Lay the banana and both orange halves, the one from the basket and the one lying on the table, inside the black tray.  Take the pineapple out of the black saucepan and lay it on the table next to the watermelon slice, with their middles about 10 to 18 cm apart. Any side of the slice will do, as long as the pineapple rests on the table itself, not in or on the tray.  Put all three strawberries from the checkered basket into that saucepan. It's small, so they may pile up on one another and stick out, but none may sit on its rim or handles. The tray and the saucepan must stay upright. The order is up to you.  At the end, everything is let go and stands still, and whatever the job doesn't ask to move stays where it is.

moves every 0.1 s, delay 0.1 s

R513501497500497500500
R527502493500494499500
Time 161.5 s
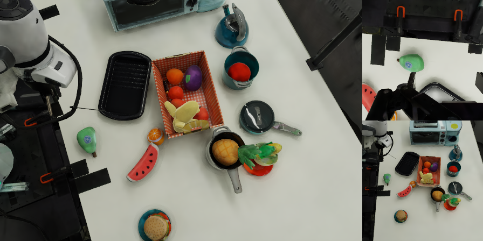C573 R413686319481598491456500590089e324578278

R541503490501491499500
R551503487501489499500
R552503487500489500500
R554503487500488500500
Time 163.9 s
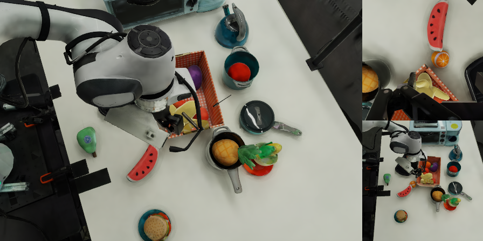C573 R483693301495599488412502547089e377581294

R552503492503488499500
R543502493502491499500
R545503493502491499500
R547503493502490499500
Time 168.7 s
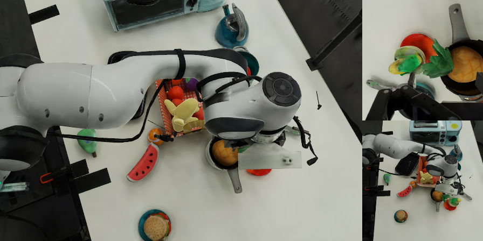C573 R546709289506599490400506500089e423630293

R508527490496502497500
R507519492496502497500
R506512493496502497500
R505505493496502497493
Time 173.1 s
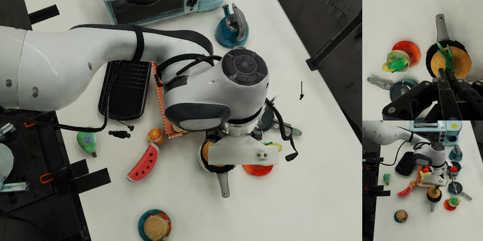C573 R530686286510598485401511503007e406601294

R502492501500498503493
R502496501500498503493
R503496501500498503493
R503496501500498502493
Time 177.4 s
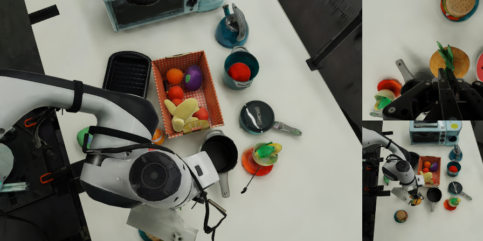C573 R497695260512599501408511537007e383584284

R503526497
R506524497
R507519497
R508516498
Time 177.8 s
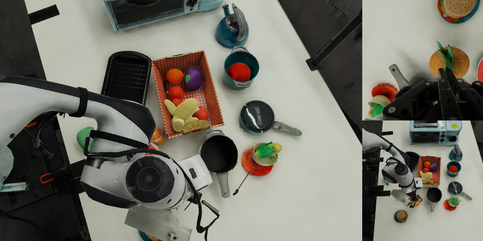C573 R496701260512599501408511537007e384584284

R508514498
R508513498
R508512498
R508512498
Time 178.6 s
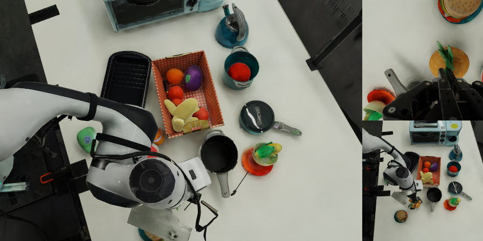C573 R496708260512599501408511537007e387586284

R507503497500500498540
R508502497500500498540
R507502498500500498537
R506502498500500499528
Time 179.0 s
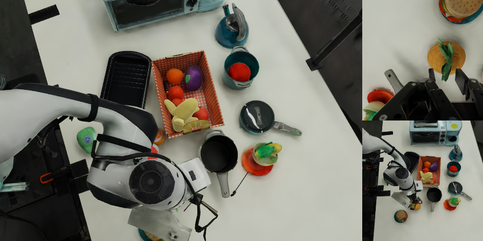C573 R497708260513599501408512537047e388586284

R505502498500500500518
R504501499500500500508
R504500499
R503499500
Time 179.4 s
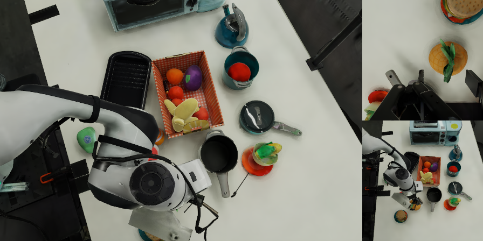C573 R497709259514599501408512537065e388587284

R502499500
hold
hold
hold
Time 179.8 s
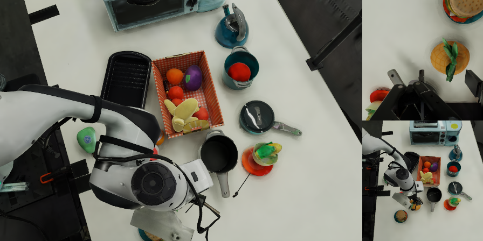C573 R498709259514599501408513537064e389587284

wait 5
R496492500
R493483500
R504476502500495502500
R514471503499490503500
R527479505498484504500
R537491506497481505500
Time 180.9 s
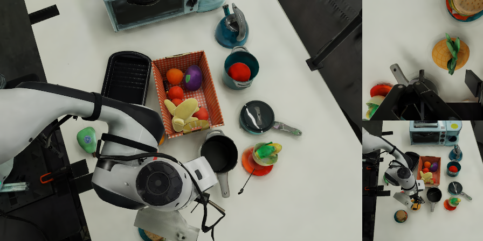C573 R501704260513599503406511532064e389587284

R533502503497484505500
R537514501496484505491
R540519499496483506491
R534516498496485505493
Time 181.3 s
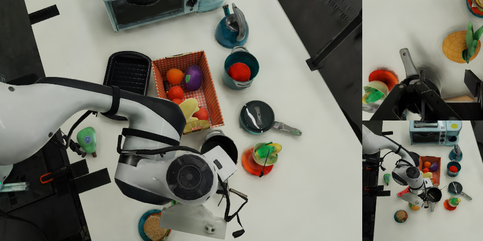C573 R510702264509600504402508516059e396592284

R535514498496486505500
R532511498496487504500
R530509498496488504500
R527508498496489503500
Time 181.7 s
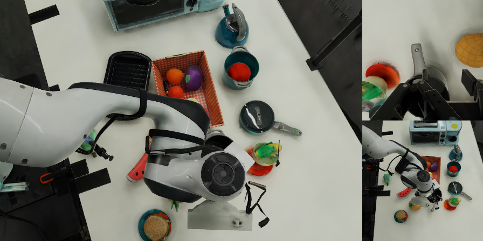C573 R519707265504600504400504502055e405600283

R519505496496492502500
R516504496496494502500
R513503496497494502500
R513502497497494502500
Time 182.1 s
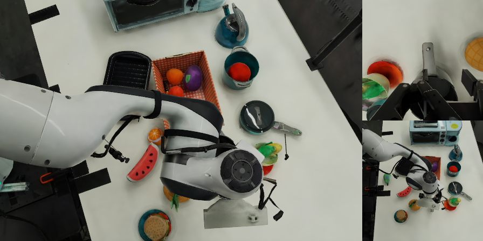C573 R524709265503600503400503494055e410606282

R512502497497495502500
R512503497497495502500
R512503497496495502500
R510503497496496502500
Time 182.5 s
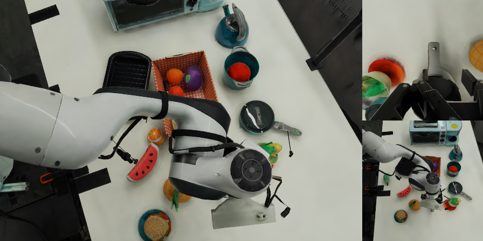C573 R527710266501600503401501489055e413610282

R508502496497497501500
R505501496497498501500
R503499496497498501500
R501498496497499501500
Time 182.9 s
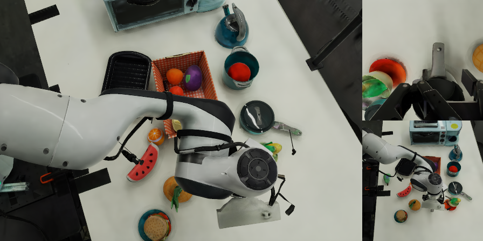C573 R529711266501600503401501487055e414612282

R501498496497499501500
R501499497
hold
hold
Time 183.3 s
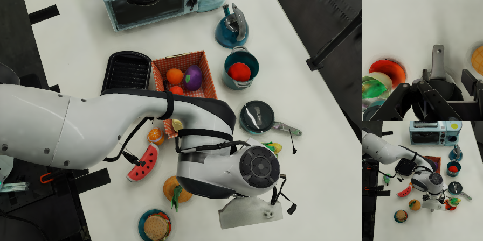C573 R529710265500600501401500485055e415613282

hold
hold
hold
hold
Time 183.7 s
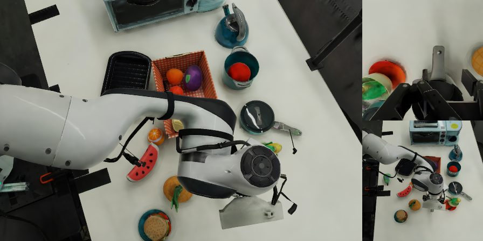C573 R529711265500600500401500486055e415613282

hold
R502510501
R504520501
R504532501
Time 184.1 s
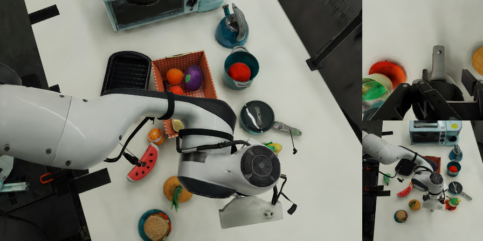C573 R529712265499600500401499486055e416614282

R505540500
R505541499
R504538499
R504527499
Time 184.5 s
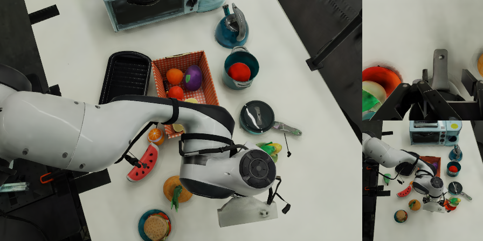C573 R529724265497600500401498486055e418618281

R504517499
R504507499500500497460
R504502500500500497460
R504499500500500497460
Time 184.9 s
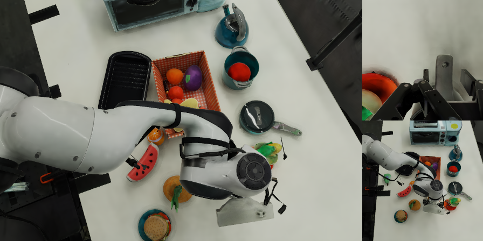C573 R529728265498600500401498486042e419621281

R503500500500500498460
R502500500500500498468
R502500500500500498470
R502500500500500498470
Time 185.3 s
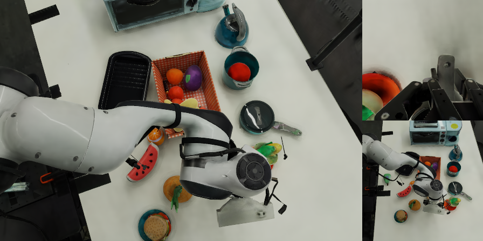C573 R529728265498600500401498486030e419621281

R500500500500500499470
hold
R498501501
R498500501
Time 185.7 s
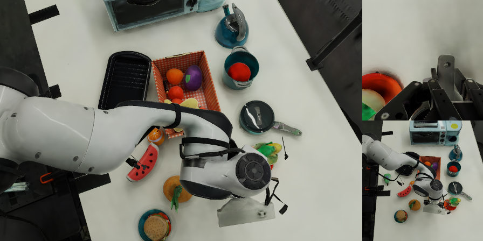C573 R530728265500600500401500486030e419621281

R498500501
R501500502500498500490
R504499504500497500490
R510499505500494500490
R515499505500493500490
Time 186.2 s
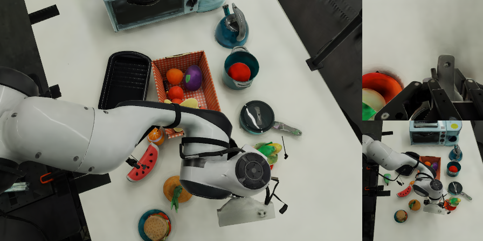C573 R530728265500600500401500486030e419621281

R519498503500492500490
R517499501500494501490
R515500500499494501490
R514500499499494502490
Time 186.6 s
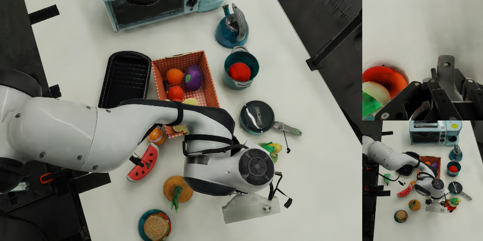C573 R534728267501600501402501481030e420623281

R514500500499494502490
R514500500500495502490
R512500500500495502490
R511500499500495502490
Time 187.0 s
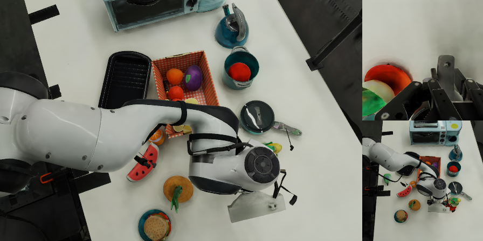C573 R537728268501600500402501478030e422627281

R510500499500495502490
R508500499500496502525
R506500499499497501525
R504500498499497501525
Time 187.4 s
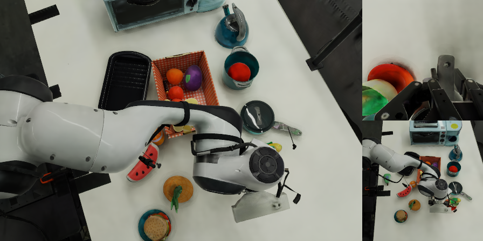C573 R538728268501600501403501476034e423629281

R503500498499497502516
R503500498500498502507
R503500499
R504499499
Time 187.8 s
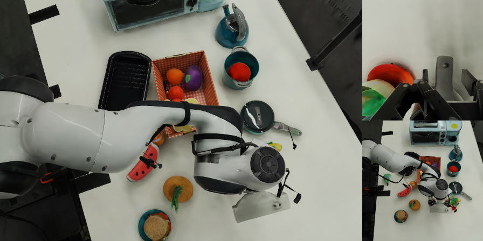C573 R538728268500600500403500476055e423630281

R504498499
R503497499
R502497500
hold
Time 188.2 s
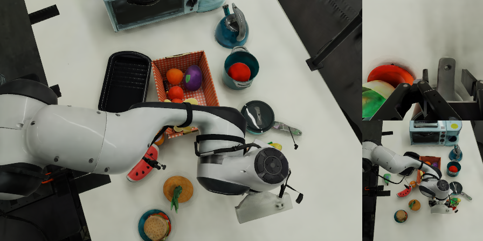C573 R539728268499600500403499475055e424633281

hold
hold
hold
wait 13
R498488500
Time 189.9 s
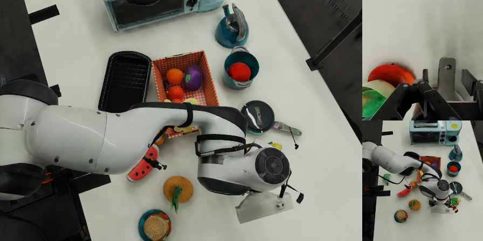C573 R539728268499600501403499475055e424632281

R497477500
R492462504501503498500
R486450509502506497500
R471457515504510496505
R460469520506513495505
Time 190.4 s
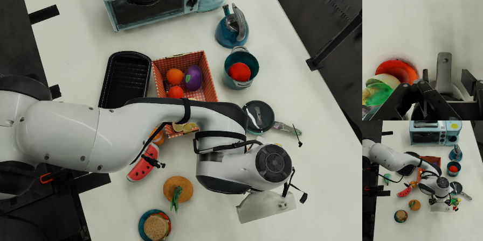C573 R539720268502600501403502477055e421626281

R449482523508516495500
R452492519507513496500
R449495519506514496500
R449496520507515495500
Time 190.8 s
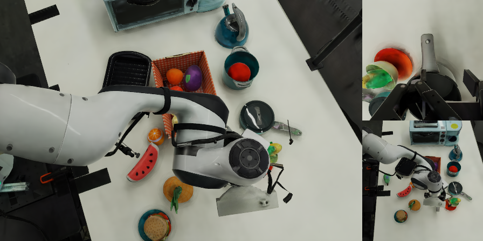C573 R530714273507600506401507488060e413610282

R446496522507516494500
R455495518506513495500
R454494517506514494507
R454494518506515494507
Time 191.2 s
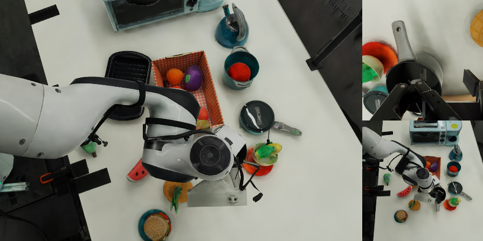C573 R517715280512599510401512501061e403598284

R451495519507517493505
R459494515506514494500
R458494515506515494500
R457493515506516494500
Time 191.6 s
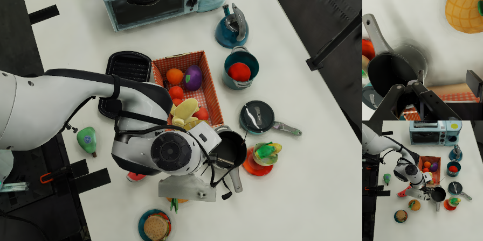C573 R507716285518597514402516512067e395591285

R454494517506517493500
R462493513505514494500
R461493513505514494512
R460492513506515493512
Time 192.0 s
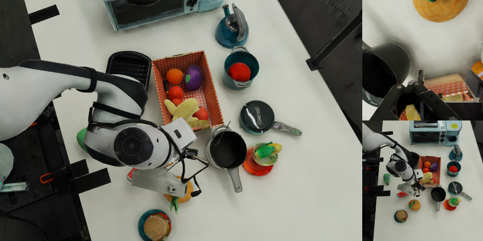C573 R496717291525596516405520525067e387586287

R457493515506517493509
R464493510504513494500
R464493508504512494500
R468492506504512494500
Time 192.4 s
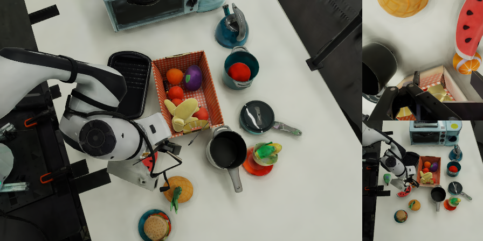C573 R484717297531593518411523539078e380582289

R470493506504511494500
R474493504503510494500
R481492501502508495500
R486492499501507496500
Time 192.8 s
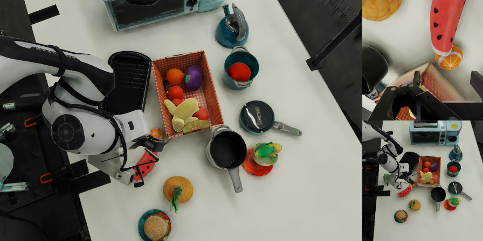C573 R474718302538591518417525549078e374580291

R489492498501506496500
R491493498501506496500
R492493498501505497500
R494493498501505497500
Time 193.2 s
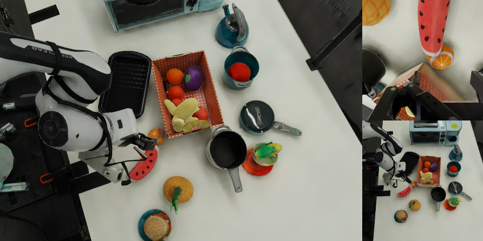C573 R471718303540590518419525553078e372579293

R494493499501505497500
R494493499501505497500
R496493499500504497500
R498493498500503497500
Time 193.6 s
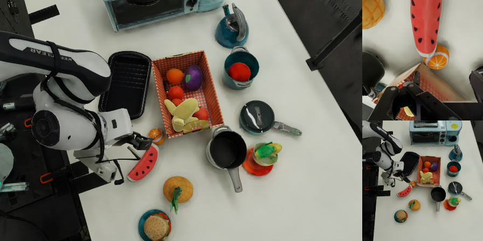C573 R468718303541589518421525556078e371579293

R500492498500502497500
R502492497
R503492497
R503493497
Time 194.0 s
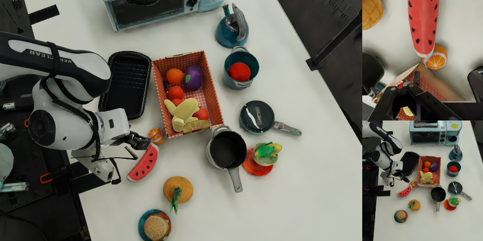C573 R467718303542589518422526557078e370579293

R503493498
R503495499
R502497499
hold
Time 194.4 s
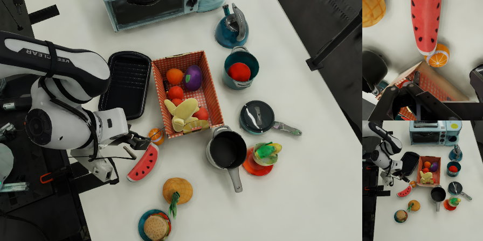C573 R468716303544588517423527557078e369578293

hold
R501502499
hold
hold
